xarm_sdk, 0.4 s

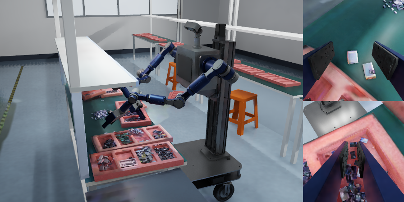R 358 -117 35, -46 32 -83, 56 83 1, 14. L 646 -3 77, 43 -55 -71, -78 -62 0, 65. Camera 940 1678 857, -32 -88 -34, -94 34 0
right.set_servo_cartesian([358.2, -116.6, 35.0, 179.6, -34.3, 145.9])
right.set_gripper_position(141)
left.set_servo_cartesian([646.2, -3.4, 77.4, 179.9, -44.5, -51.6])
left.set_gripper_position(647)

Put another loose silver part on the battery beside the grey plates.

right.set_servo_cartesian([358.2, -117.2, 34.2, 180.0, -34.1, 149.9])
right.set_gripper_position(139)
left.set_servo_cartesian([637.4, 8.0, 97.4, 179.8, -44.4, -54.3])
left.set_gripper_position(656)
